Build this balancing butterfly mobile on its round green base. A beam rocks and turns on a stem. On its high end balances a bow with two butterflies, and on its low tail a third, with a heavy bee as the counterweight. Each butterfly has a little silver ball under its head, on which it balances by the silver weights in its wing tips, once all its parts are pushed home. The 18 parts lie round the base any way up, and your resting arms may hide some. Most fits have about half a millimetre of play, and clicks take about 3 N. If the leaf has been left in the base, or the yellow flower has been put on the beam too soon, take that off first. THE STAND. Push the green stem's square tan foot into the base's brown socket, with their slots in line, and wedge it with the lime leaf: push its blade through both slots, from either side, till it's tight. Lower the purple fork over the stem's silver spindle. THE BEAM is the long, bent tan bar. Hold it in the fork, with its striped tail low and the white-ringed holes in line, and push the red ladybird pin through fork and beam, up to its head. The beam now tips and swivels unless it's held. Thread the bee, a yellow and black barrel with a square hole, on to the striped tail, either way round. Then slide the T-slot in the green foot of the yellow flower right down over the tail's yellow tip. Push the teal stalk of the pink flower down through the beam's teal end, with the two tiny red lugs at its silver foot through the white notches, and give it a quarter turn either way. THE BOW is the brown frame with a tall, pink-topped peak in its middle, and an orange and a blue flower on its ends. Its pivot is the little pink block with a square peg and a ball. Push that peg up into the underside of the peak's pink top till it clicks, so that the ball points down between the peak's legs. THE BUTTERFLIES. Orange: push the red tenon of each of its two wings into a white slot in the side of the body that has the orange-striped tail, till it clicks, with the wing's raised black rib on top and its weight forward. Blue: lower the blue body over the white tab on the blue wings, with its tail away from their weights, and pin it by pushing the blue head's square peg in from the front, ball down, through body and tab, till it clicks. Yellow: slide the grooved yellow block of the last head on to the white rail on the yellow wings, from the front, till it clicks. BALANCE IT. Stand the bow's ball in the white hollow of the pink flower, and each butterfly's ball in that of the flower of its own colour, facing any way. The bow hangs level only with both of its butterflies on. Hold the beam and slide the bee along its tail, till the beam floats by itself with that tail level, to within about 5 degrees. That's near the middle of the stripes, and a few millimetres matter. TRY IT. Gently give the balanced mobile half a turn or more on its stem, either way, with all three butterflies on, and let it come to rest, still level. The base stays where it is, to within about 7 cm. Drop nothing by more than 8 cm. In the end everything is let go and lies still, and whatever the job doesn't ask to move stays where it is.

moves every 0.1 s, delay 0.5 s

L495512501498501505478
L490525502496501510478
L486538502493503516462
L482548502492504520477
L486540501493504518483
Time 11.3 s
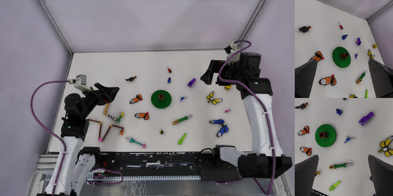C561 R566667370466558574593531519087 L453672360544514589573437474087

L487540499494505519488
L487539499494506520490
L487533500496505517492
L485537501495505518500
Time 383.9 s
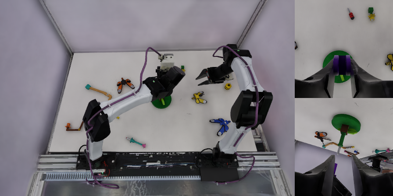C561 R561697382458590514521525405030 L516685383505550586600497496023

L496513503500496502490
L496511503500496502490
L496508503500496502490
L497508502500496502490
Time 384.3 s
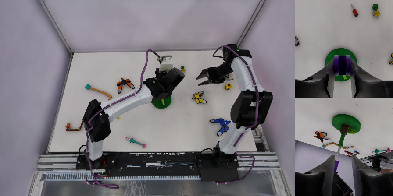C561 R561697382458590514521525405030 L515688382503551586600498498023

L497508502500497502490
L497508502500497503490
L497506502500498502490
L497503500
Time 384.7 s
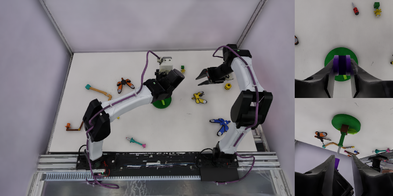C561 R561697382458590514521525405030 L515689382503551586600498498023

L498500500
L498499499
hold
hold
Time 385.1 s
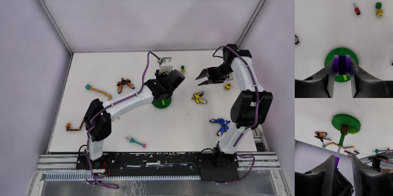C561 R561697382458590514521525405030 L514692383500551586600499500023

hold
hold
hold
hold
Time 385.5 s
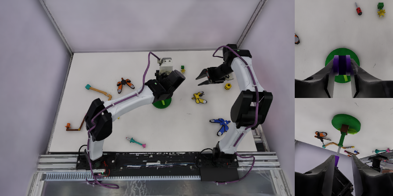C561 R561697382458590514521525406030 L514692383499551586600500501023

hold
L500498499
L500498500
L500497500
L500497500
L501497500
L500497500
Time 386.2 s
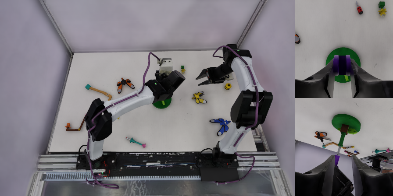C561 R561697382458590514521525406030 L514693383499552586600501501023

L500497500
L501497500
L500499500
L500501500
L500502500
L500503500
L501501501
L502501501
L502501501
L502503501
L501502501
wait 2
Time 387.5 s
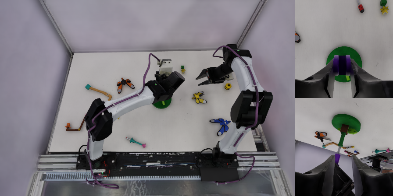C561 R561697382458590514521525406030 L514694382499552585600501501023

hold
L501498501
L501498500
L501498500
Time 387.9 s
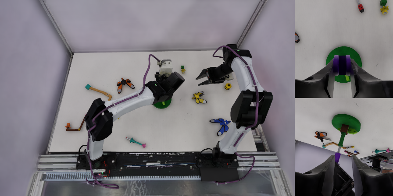C561 R561697382458590514521525406030 L514695383499552586600501501023

L501498500
L501498500
hold
hold
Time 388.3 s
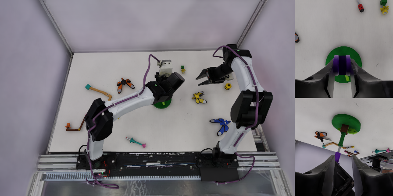C561 R561697382458590514521525406030 L514695383499552586600500501023

hold
hold
L501503500
L501506500
L501508500
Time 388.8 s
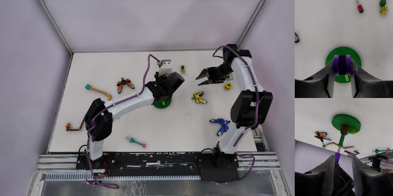C561 R561697382458590514521525406030 L514695383499551586600500501023

L501510500
L501510500
L501509500
L502510500500500501490
L502510500
L501511500
L501513500
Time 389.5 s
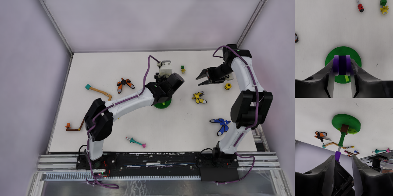C561 R561697382458590514521525406030 L514697382499551586600500501023

L501515501
L501513501
L501512500
L501510500
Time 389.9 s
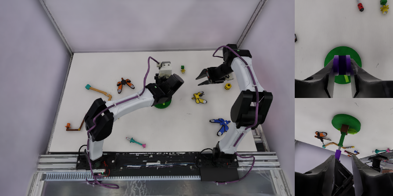C561 R561697382458590514521525406030 L514698382499551586600499501023

L501509500
L501508500
L501508500
L501508501
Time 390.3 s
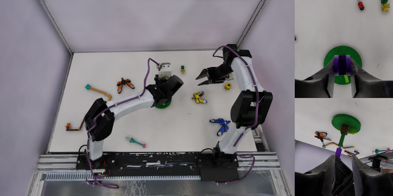C561 R561697382458590514521525406030 L514700382500551586600499501023

L500508501
L500508501
L500507501
L500507501
L500504500
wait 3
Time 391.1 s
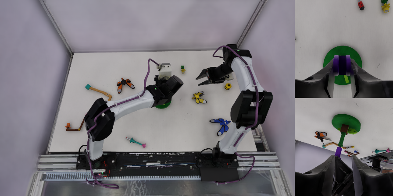C561 R561697382458590514521525406030 L514701383499551586600500501023

L499499501500500500514
L500499500500500500511
L500499500500500500510
hold
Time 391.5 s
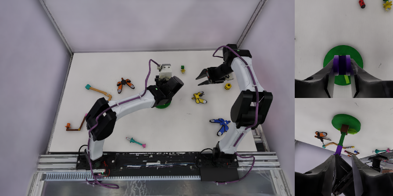C561 R561697382458590514521525406030 L514702383499551586600500501023

hold
hold
R495505507504494496507 L500493488
R490509513509488493507 L501487477
R487513518512484490506 L495478467499499500500
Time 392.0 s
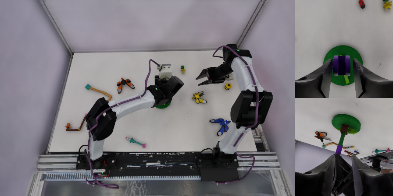C561 R561697382458590514521525406030 L514702383499551586600500501034

R486514520514482488500 L490469460497497499500
R489511518513484489500 L484463466498495497500
R492510519513485489500 L470460478496490496500
R493510520513485488500 L460462487494486495500
R493510519513486489500 L458467492493485496500
R491511519513485488500 L451472494491483495500
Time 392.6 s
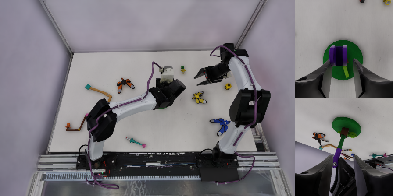C561 R558700386461591516532530410036 L515702376499553585600504499034

R491511520514484488500 L446476495489482495500
R493510519513486489500 L452480494490485495500
R492511521514485489500 L452482493489484493500
R491511522515484488500 L453485493488484492500
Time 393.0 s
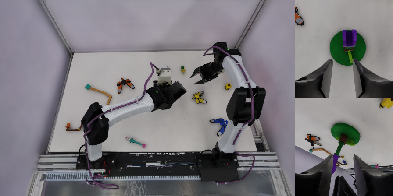C561 R556703390466592521546535419036 L509695370493557582600502507034

R492509520513486489500 L460487493489486492500
R491510521514485488500 L457489496489485492500
R491510523515484488500 L457492496489484491500
R493507522514486489500 L463492496491486491500
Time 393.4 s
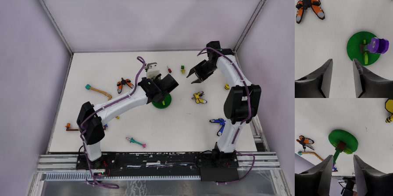C561 R553706394471592525559538429036 L495692371480563575597503523034

R491508523515485489500 L461494498491485490500
R490509523515485488500 L461497499491485490500
R491507522514486489500 L465498498492486491500
R490508522514486489500 L462503500491485491500
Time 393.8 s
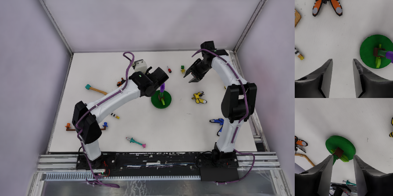C561 R550710398474591531573540444036 L481692372471572563592503539034

R491509523514485489500 L462508499490485491500
R492508522514486489500 L466509498491486492500
R490508523515486489500 L464513500490485492500
R490507523515485489500 L465516501490486492500
